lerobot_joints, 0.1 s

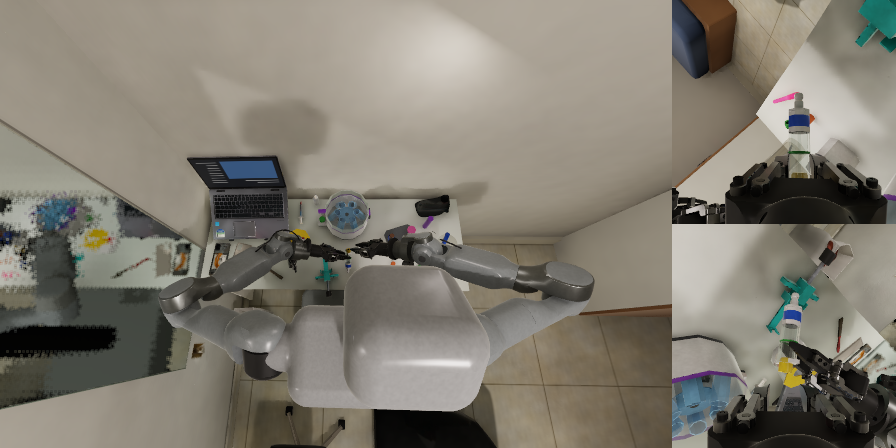R joints 10 23 -77 123 -82 19 -7, 350 -7 206, 23 72 -66, -64 62 45, 36. L joints 28 -30 42 -101 107 -24 -32, 327 22 153, -2 -88 -47, 66 34 -67, 24. Camera 29 41 1296, 36 2 -93, 2 -100 -2
{"right_j1.pos": 10.0, "right_j2.pos": 23.3, "right_j3.pos": -76.5, "right_j4.pos": 123.0, "right_j5.pos": -82.0, "right_j6.pos": 19.2, "right_j7.pos": -7.0, "right_grip.pos": 40, "left_j1.pos": 27.6, "left_j2.pos": -30.4, "left_j3.pos": 42.4, "left_j4.pos": -101.3, "left_j5.pos": 106.5, "left_j6.pos": -24.3, "left_j7.pos": -32.4, "left_grip.pos": 27}

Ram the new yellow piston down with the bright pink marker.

{"right_j1.pos": 14.0, "right_j2.pos": 25.4, "right_j3.pos": -76.4, "right_j4.pos": 120.0, "right_j5.pos": -84.9, "right_j6.pos": 28.5, "right_j7.pos": -2.5, "right_grip.pos": 40, "left_j1.pos": 27.6, "left_j2.pos": -30.4, "left_j3.pos": 42.4, "left_j4.pos": -101.3, "left_j5.pos": 106.5, "left_j6.pos": -24.3, "left_j7.pos": -32.4, "left_grip.pos": 0}
